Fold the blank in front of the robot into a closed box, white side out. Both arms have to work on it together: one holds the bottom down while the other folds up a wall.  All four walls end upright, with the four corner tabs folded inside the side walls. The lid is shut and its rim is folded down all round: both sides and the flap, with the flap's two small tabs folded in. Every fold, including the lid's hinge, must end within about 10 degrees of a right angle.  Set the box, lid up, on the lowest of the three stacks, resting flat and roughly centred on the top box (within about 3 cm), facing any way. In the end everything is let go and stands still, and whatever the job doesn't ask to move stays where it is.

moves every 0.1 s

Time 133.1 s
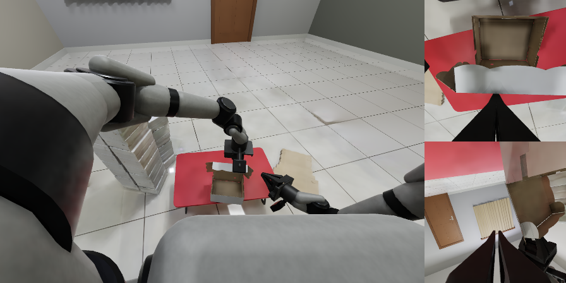C545 R554630333444522580417477449002e608548277 L527623340501600500401501512000e459529305

R505496500491502498500 L493508488
R506496501491502497500 L494508489
R505496502490502497500 L493510490
R505497503490503497500e508482491 L493511491
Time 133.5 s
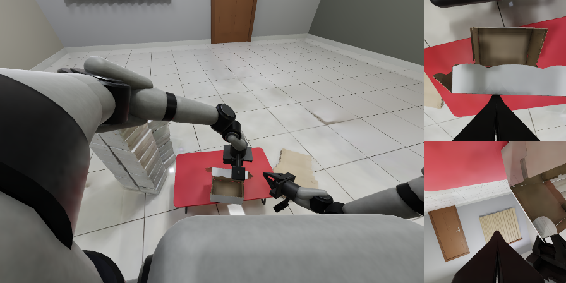C545 R556630333448535578415474455000e610541276 L526626336501600501401501512000e457529305

R504497503490503497500e507483490 L493512490
R505497503492503498500 L494511491
R502499502492502498500 L494512491
R499500503490502498500 L495513490
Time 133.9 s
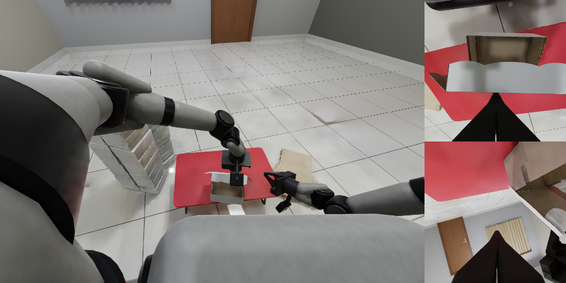C545 R557631334452547574412471462000e612536273 L525629332501600501401500512000e456530304

R497499504489502498500 L494514489
R498498504493502498500 L495511491
R498498505493502498500 L495512493
R498501503490503497500 L495514493
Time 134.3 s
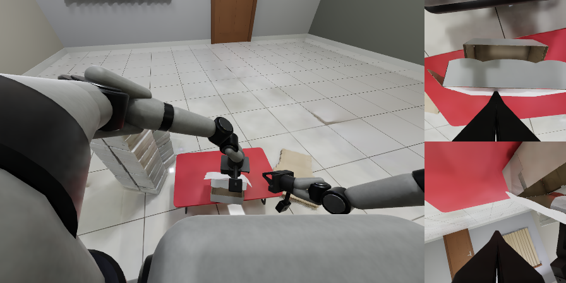C545 R556633334455558568411469468000e611532274 L524633330501600501401500511000e455532304

R496499505490503497500 L494516490
R496497505493502498500 L496513492
R496498504493502498500 L496513495
R495500503490503498500 L496515496
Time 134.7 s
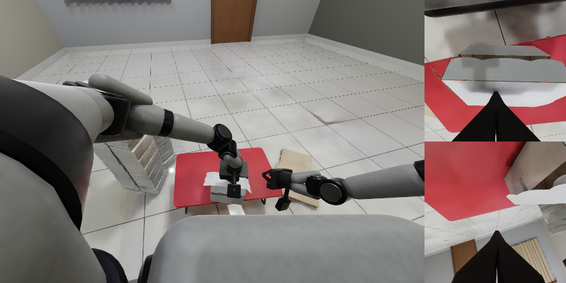C545 R556634334460569561408468476000e611529274 L523638327501600501401501512000e455534304

R493499504490503498500 L495518494
R494497505493501498500 L495514496
R494500503489502497500 L497514497
R493503503484504496500e498497507 L497515498
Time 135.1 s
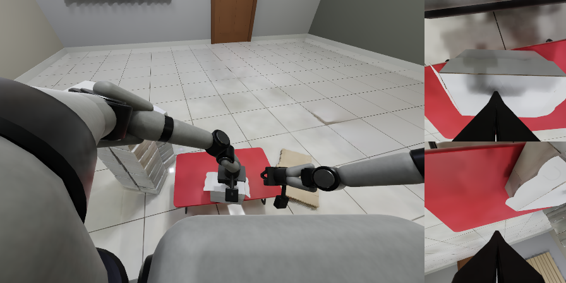C545 R555636335466579550406469485000e610527276 L521642326501600501401501511000e454537304

R493499505490502497500e499499505 L497512498
R493500503490502498500 L498506498e497507499
R495508495483503496500 L500502500e498505499
R491504503482504496500 L499502499
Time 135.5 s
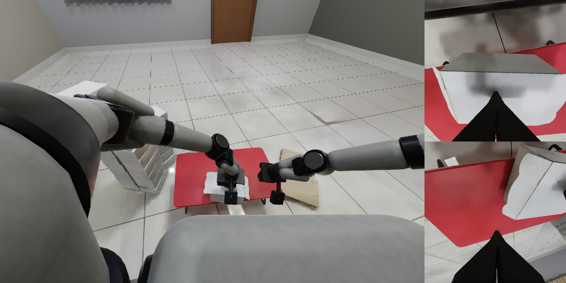C545 R552637335471589534405470495000e608527279 L521645325501600500401500511000e454539304

R493502507483504495500 L498501500
R495502504487503496500 L495496501500500499500
R496502502492502497500 L491491502
R498502500493501498500 L490487504500500498500
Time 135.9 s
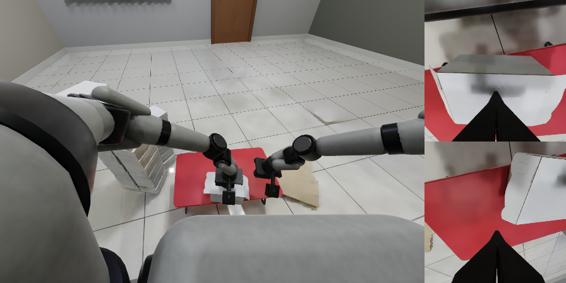C545 R550639335476595519403475504000e604528284 L519644325501600500401501511000e452538303

R499501502493501498500 L491485506500500497500
R498501503494502498500 L492485505500500496500
R497501501495501499500 L493488504
R497501500495501499500 L491492507
